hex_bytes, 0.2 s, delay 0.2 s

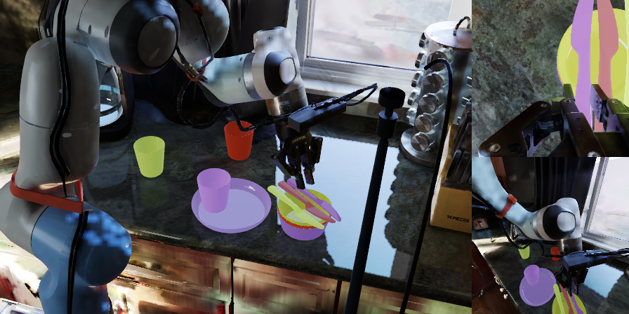R 156 800 1015, 25 92 -31, -79 1 -61, 24. Camera 889, 0 59 81, 100 0 0

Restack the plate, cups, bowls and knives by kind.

6247FF6EC7937379E57CA
